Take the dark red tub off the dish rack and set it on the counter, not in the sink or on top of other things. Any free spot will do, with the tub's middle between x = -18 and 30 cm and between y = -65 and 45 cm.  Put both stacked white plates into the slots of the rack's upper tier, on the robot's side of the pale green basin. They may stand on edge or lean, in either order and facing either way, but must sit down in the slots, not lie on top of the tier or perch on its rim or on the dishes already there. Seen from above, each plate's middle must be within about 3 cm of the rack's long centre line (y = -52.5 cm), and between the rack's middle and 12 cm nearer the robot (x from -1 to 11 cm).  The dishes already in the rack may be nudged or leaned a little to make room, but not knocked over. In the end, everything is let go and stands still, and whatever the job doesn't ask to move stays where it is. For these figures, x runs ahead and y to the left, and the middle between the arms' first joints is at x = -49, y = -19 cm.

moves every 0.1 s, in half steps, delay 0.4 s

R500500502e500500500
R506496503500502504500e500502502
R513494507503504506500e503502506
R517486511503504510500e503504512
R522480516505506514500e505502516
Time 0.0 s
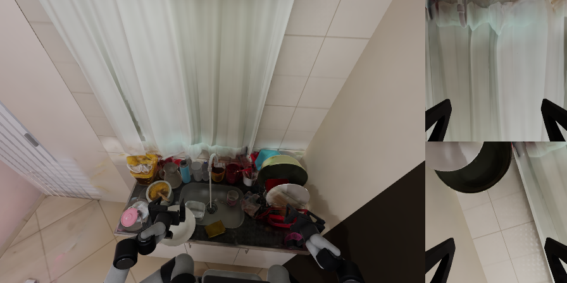C547 R588683332506538592407469519089e614726237 L463682342509536593400501510090e418722259

R528478520506508518500e508502519
R532478523506508520500e508504523
R537474527506508522500e508502527
R541472528504510524500e511500529
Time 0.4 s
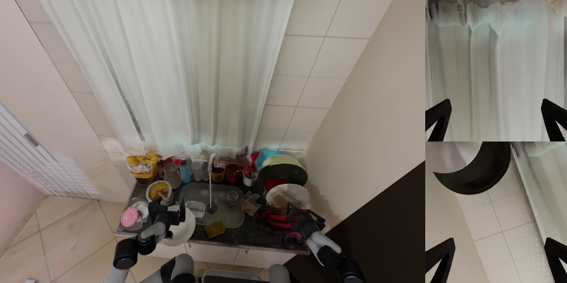C547 R590683334505539592409465520089e615726238 L463682342509536593400501510090e418722259

R541474532504510526500e511500533
R542476538504510526500e511500535
R542478540503510528500e511498537
R540476545501510530500e512496541
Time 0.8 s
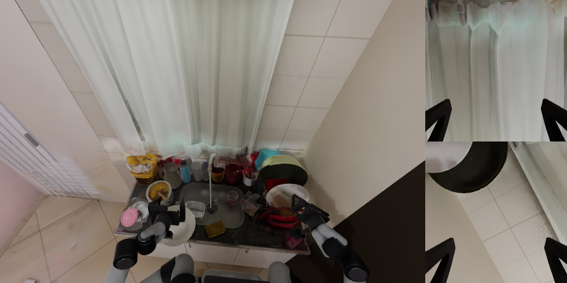C547 R595680340503538593416451523089e617726243 L463682342509536593400501510090e418722259

R538480547501510530500e512494543
R535482551499510530500e510492545
R533486553497510532500e510490547
R527488556495508531500e510488549
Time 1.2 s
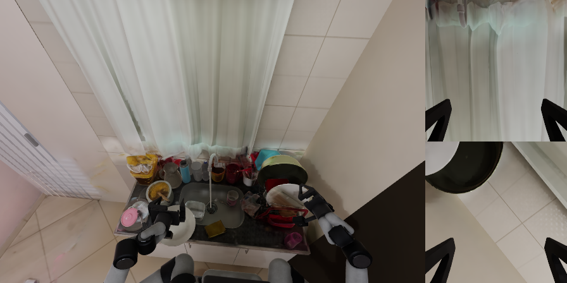C547 R603677349501538592428436527089e619725250 L463682342509536593400501510090e418722259

R521492558493508529500e508484549
R514496561491508529500e506482550
R506498562489508529500e506480550
R497502560488508527500e504476550
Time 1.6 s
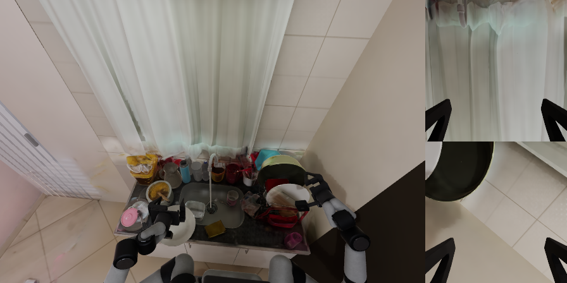C547 R608676361497542591447423534089e622723259 L463682342509536593400501510090e418722259

R491504559486508523500e502474548
R483508558484508522500e500470550
R477510554482508520500e498468548
R468512549481506516500e498466546
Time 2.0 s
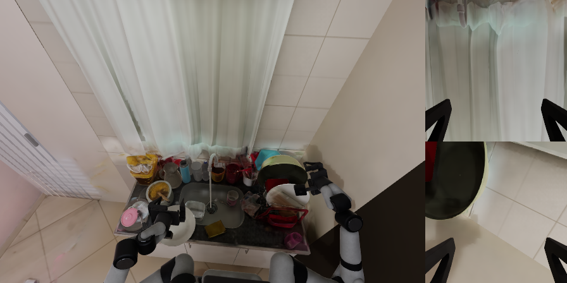C547 R610679375492549587466417544089e623719269 L463682342509536593400501510090e418722259

R464514545481508514500e496462543
R462516542481508510500e494460541
R457518536481508508500e493460539
R456520528480508506500e491458535
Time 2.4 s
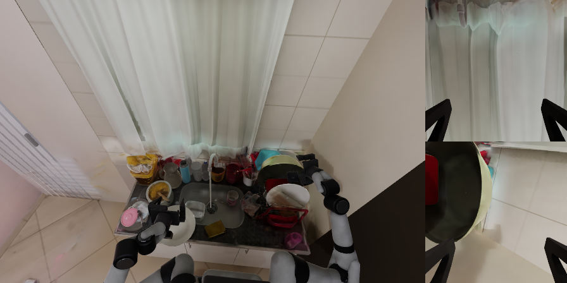C547 R606684387489560579481421558089e623714278 L463682342509536593400501510090e418722259

R456522522480508502500e489458531
R459522516480510500500e489458529
R461524510482510498500e488458525
R464522505484510495500e488458521
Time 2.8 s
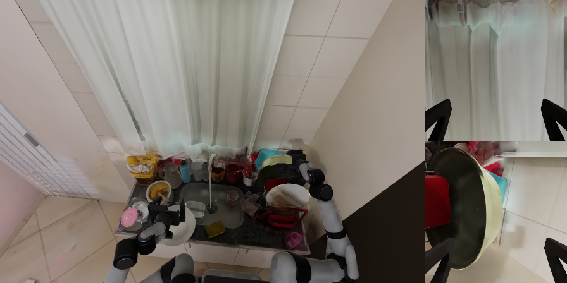C547 R597692396489572569490430571089e622706286 L463682342509536593400501510090e418722259

R468524501483512493500e486458519
R474522496485512493500e485458517
R477518492487512491500e485460513
R483518489487512489500e485462511
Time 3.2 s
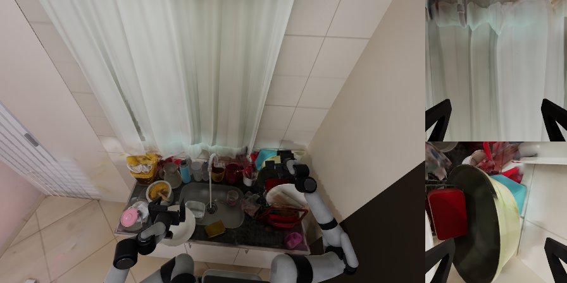C547 R589701398494582557495442582089e620698291 L463682342509536593400501510090e418722259

R485518487489512489500e485464511
R491514487491512489500e487466507
R495512486493510489500e488468505
R497510486495510488500e488472503
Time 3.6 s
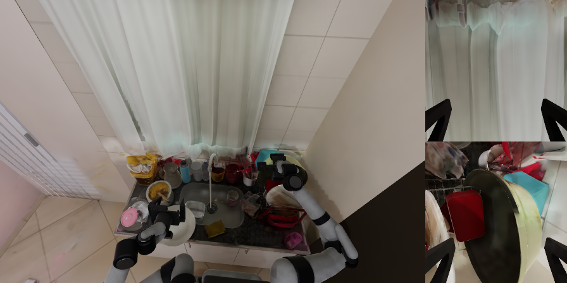C547 R585709397504588547500453588089e618690293 L463682342509536593400501510090e418722259

R501508486495510490500e488474503
R501506486495508490500e490476503
R503502488497508490500e490480501
R501502490497506492500e492484503
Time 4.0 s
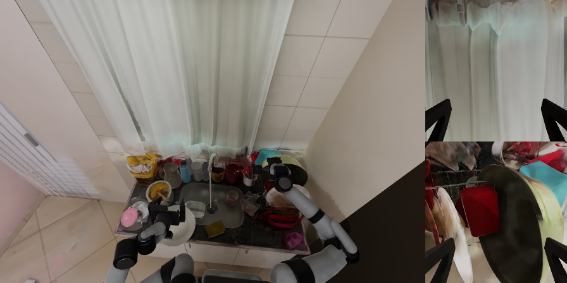C547 R584715393515591539504460592089e616684294 L463682342509536593400501510090e418722259

R501500494498506496500e492486503
R500498496500504496500e494490503
R496496498e496494502
R494496499e496496502
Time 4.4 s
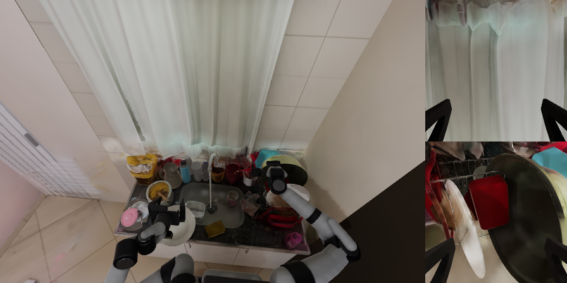C547 R585718390524591535506463593089e614680294 L463682342509536593400501510090e418722259

R494496499
R494494501
R494496501
R494496501
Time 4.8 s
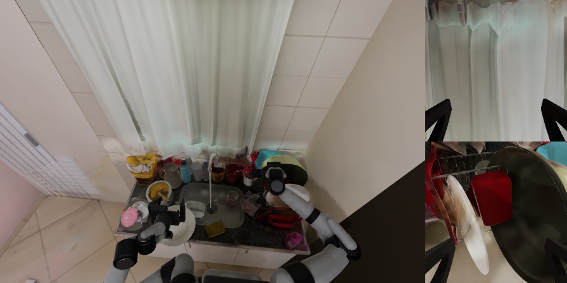C547 R587719389527590533508463593089e613678294 L463682342509536593400501510090e418722259

R496498500
R496498500
R496498500
hold
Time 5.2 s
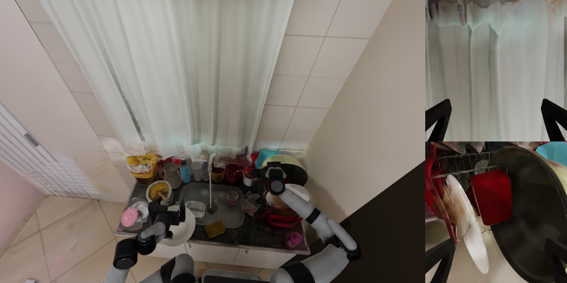C547 R587718389527590534508463593089e613678294 L463682342509536593400501510090e418722259

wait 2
R510516503499494506460
R523530508499488512460
R537538513499486514460
R541542510497488512461e518508474
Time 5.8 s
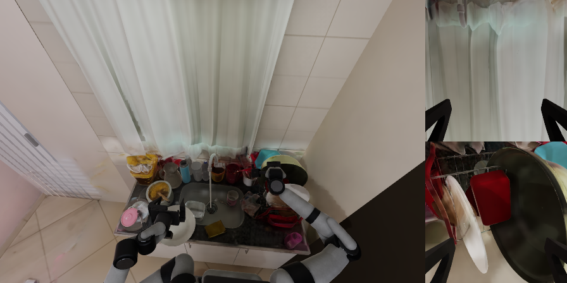C547 R586718389527590534508463592089e614678294 L463682342509536593400501510090e418722259

R539542511497488512476e514506481
R541538510497488512493
R539540513493492511500
R537542511491496507500
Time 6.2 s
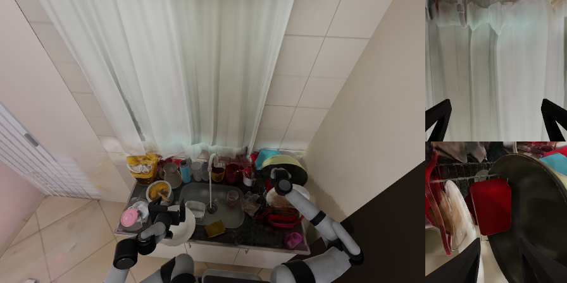C547 R588723391516592535502464593030e616682292 L463682342509536593400501510090e418722259

R527534510490498505500
R513524509492496505500
R511520509492498503500
R513518507492500503500
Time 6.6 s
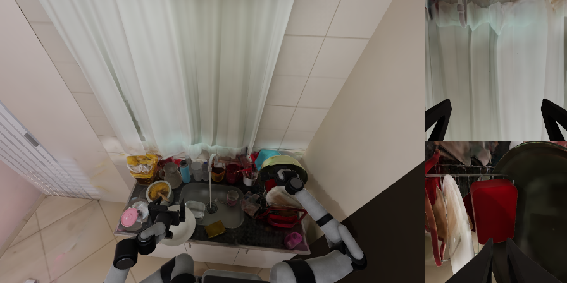C547 R596731393506595532498468595013e618684289 L463682342509536593400501510090e418722259

R510516505492500501500
R510512505
R510510505496500500500
R510512505494498501500
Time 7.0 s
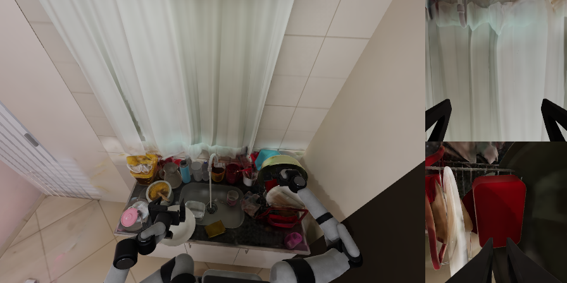C547 R599736394503597526498474597013e618686292 L463682342509536593400501510090e418722259

R512514505e493494509
R506508503e494490505
R502498504
R501492506
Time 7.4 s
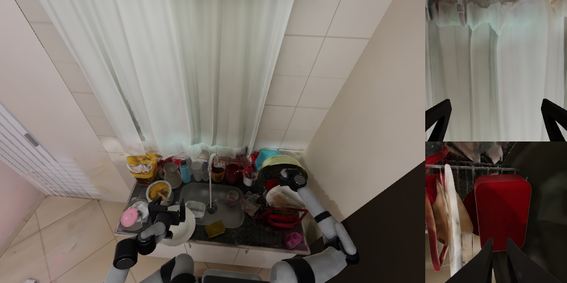C547 R601739395503598522498478598013e617688293 L463682342509536593400501510090e418722259

R502496504
R502498504
R502498504
R502498502
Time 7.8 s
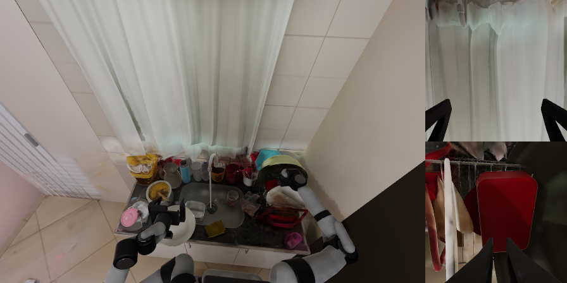C547 R602741395503598519498481598013e616687294 L463682342509536593400501510090e418722259

hold
hold
R502504504500500500540
R505510506498500500540
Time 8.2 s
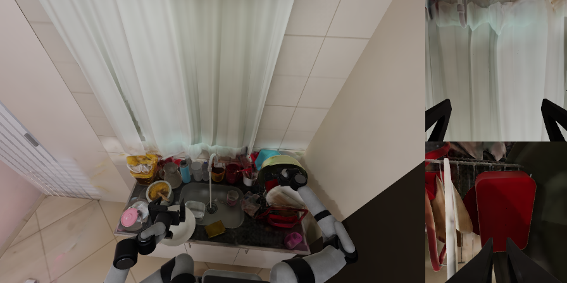C547 R602741395503598520497480598013e616687294 L463682342509536593400501510090e418722259

R507512507498500500540
R507516505500500500540
R504516504500500500530
R506518503500502500513
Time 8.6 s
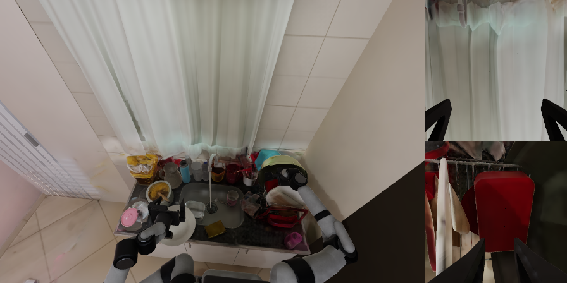C547 R602741396503598520497480598038e616687295 L463682342509536593400501510090e418722259

R504514504
R503512506
R505514506
R505514506502500500500e498498502
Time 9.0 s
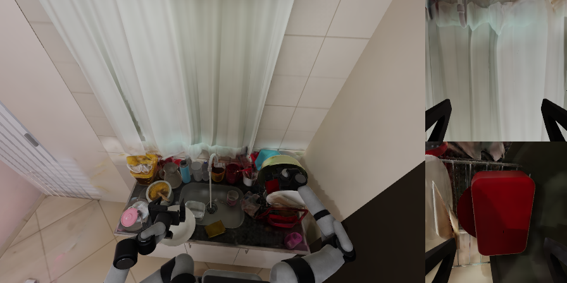C547 R603743397502598520497480598087e615688296 L463682342509536593400501510090e418722259

R504514504e498498500
R502514502
R498510504
R500512504502500500500
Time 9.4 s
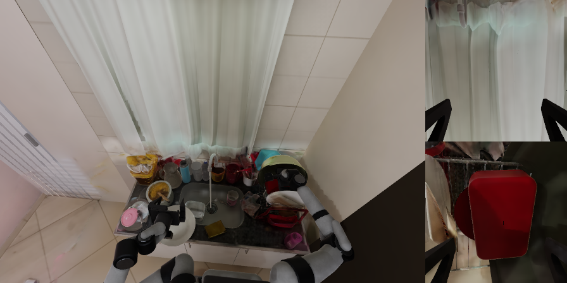C547 R604745398502598520498480598088e615690296 L463682342509536593400501510090e418722259

R500516504
R502518502
R504518504500500500500
R502516504
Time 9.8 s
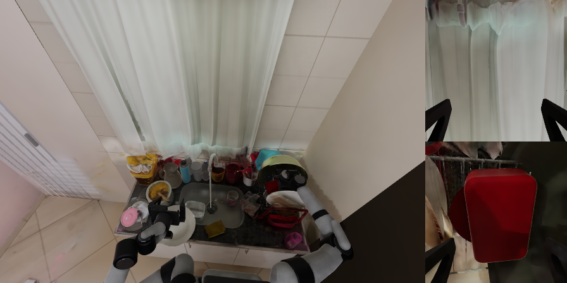C547 R604747398502598521498479598088e615690297 L463682342509536593400501510090e418722259

R502516504502500500500
R502514504
R502516504
R504514504
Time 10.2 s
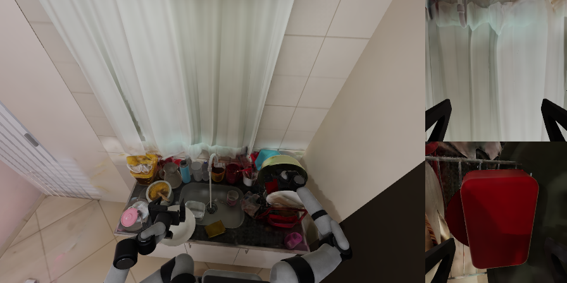C547 R604750399502598522498478598088e615691297 L463682342509536593400501510090e418722259

R502514504
R502514504
R500514502
R500514502
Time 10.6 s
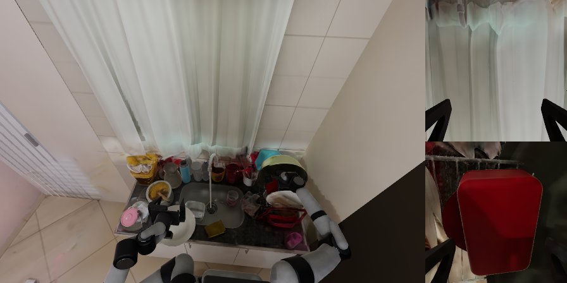C547 R605753400502597523498477597088e614692297 L463682342509536593400501510090e418722259

R502516502
R502516502
R503510506
R499504512
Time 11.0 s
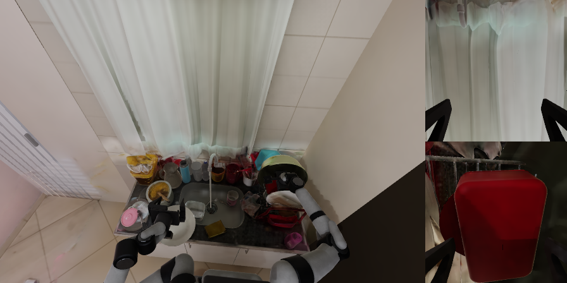C547 R605755400501597523498477597088e614694298 L463682342509536593400501510090e418722259

R499502514
R499506508490498501500
R500512504482500500500
R498510502484500499500
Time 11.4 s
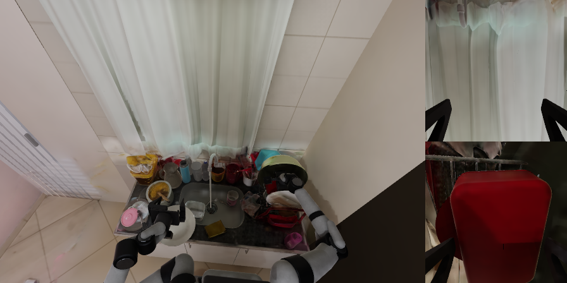C547 R605757401502597523498477597088e613695299 L463682342509536593400501510090e418722259

R492508503494498499500
R498512500
R502512498
R502516498
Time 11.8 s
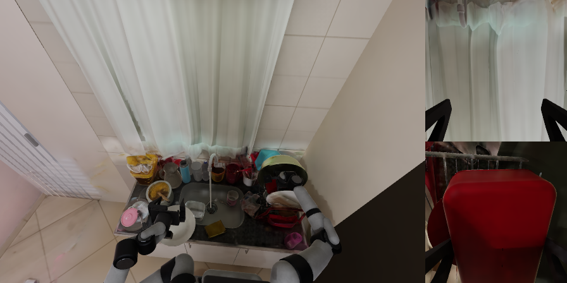C547 R606759402501599516498484599088e611696303 L463682342509536593400501510090e418722259

R502520498
R502520498
R500514498
R500510498
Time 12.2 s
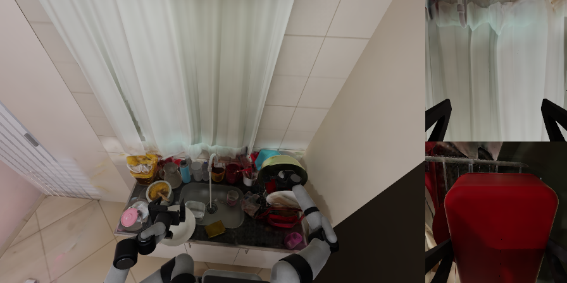C547 R605760403501599515497485599088e609697304 L463682342509536593400501510090e418722259

R500508498
R502508498
R502508498
R502506498
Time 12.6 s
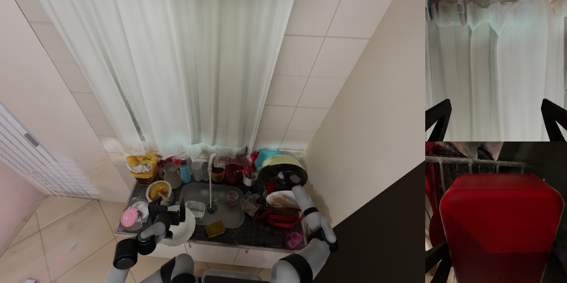C547 R605762403501599515498485599089e609698304 L463682342509536593400501510090e418722259

R500506498
R500504498
R500504498
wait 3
R500502498498500500495
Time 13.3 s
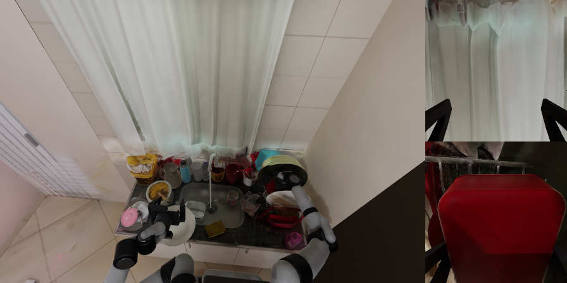C547 R605762403502599515497486599089e609698304 L463682342509536593400501510090e418722259

R500502498498500500495
R500500500500500500495
R500500500500500500505
hold
R497486494498500498500
R497472492498498496500
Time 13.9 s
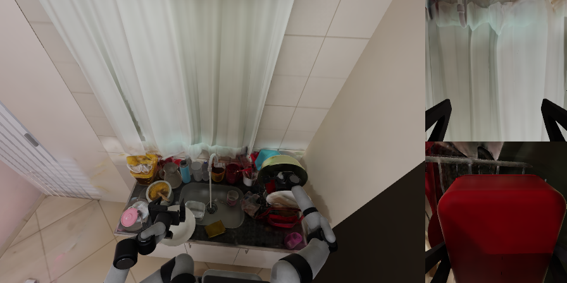C547 R605763403502599515498486599089e609698305 L463682342509536593400501510090e418722259

R493458491498494496500
R497446494500494496500
R496436498502492500500
R492436497502490502500
R490438495506488501500
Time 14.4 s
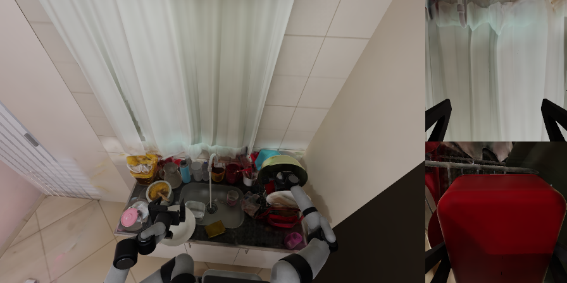C547 R604762401503599512496488599089e609697304 L463682342509536593400501510090e418722259

R488436495510486501500e512458479
R481438492518484498500e519454466
R475440492526484496500
R467442489532486497500
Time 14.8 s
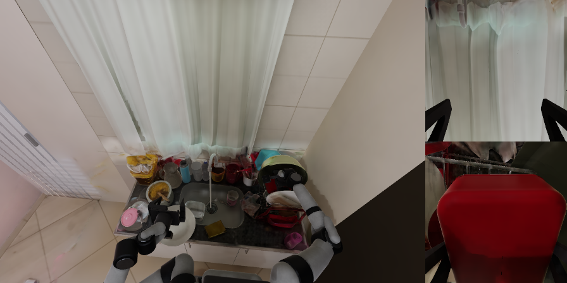C547 R603754399503599511490489599089e611693302 L463682342509536593400501510090e418722259

R467448487534488497500
R463450487534490497500
R459448490536492497500
R451446486536490497500
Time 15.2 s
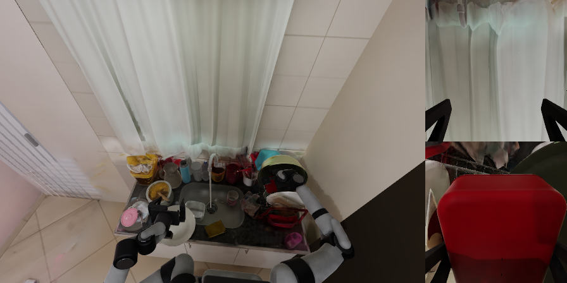C547 R597745397502597523478478595089e615686296 L463682342509536593400501510090e418722259

R448446485534488499500
R448450477524486500500
R449454470516486499500
R464464479510492499500
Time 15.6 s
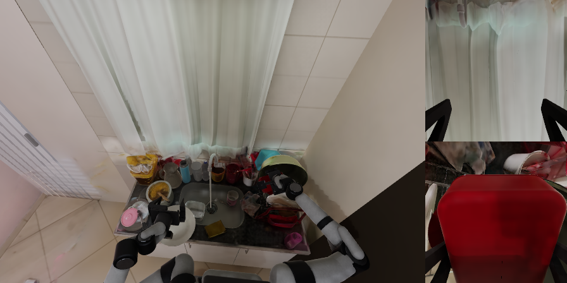C547 R588738394500589545470457585089e618681286 L463682342509536593400501510090e418722259

R465472473502494500500
R460478459496494500500
R454478454496492500500
R462492453492500501500
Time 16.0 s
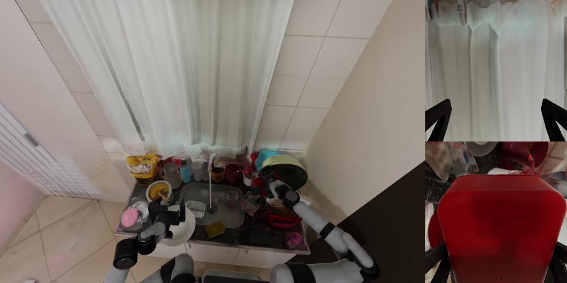C547 R577731388495583556463447576089e620677280 L463682342509536593400501510090e418722259

R471508446486506501500
R469512449486504503500
R478522456488510501500
R488534457488518499500e490486503
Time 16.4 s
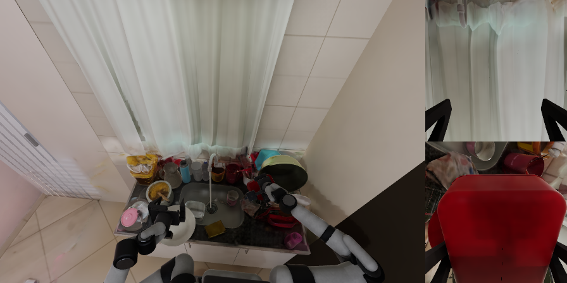C547 R569730381492584553460449576089e620674278 L463682342509536593400501510090e418722259

R486540455488518501500e488486505
R483530465492516501500
R490528473494520501500
R484544461488518501500
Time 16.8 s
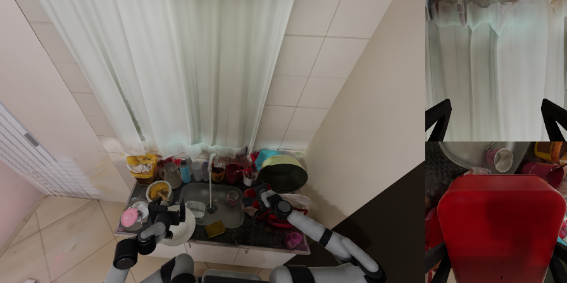C547 R565737370495590543467458584089e619674277 L463682342509536593400501510090e418722259

R489550465488516501500
R493556468488516503500e490508523
R496554472488516503500e488506523
R509550489490514501500
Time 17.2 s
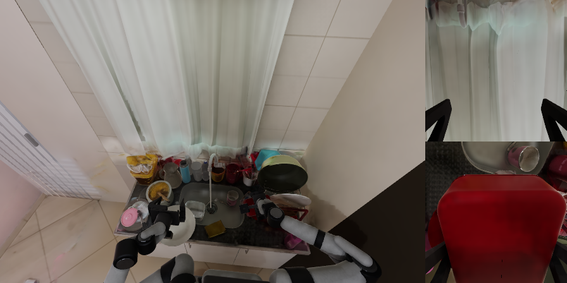C547 R564747361501594535480466592089e618674280 L463682342509536593400501510090e418722259

R512548503492512503500
R516564495488514503500
R516564497488512503500
R514560501490510503500
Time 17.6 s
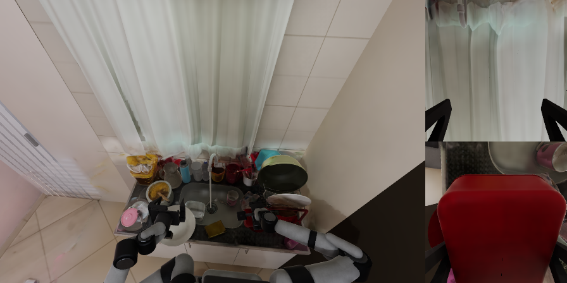C547 R563760353503597523491477597089e616678284 L463682342509536593400501510090e418722259

R516560503490512505500
R506534503494506505500
R505536506494506503500
R507550505494506503500
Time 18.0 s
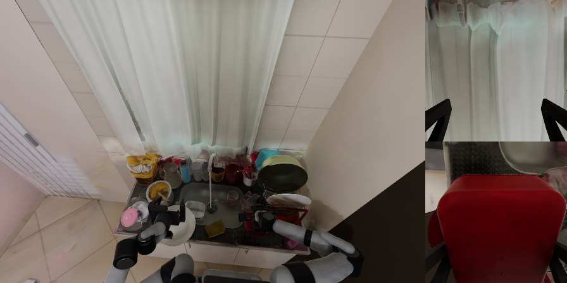C547 R567774352504599514500486599089e616684288 L463682342509536593400501510090e418722259

R510566501490508505500
R506568499492506505500
R501562508496504502500
R495558509496500502500
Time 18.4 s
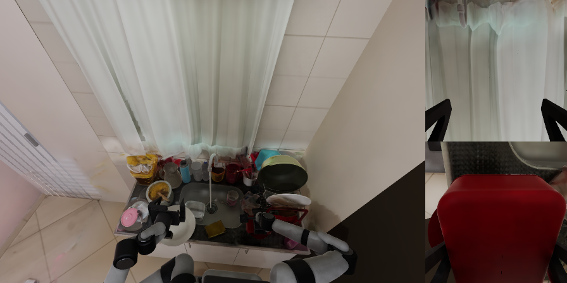C547 R570784351503600508505492600089e616691290 L463682342509536593400501510090e418722259

R495548510
R497538514500500502500
R497530512
R497522512
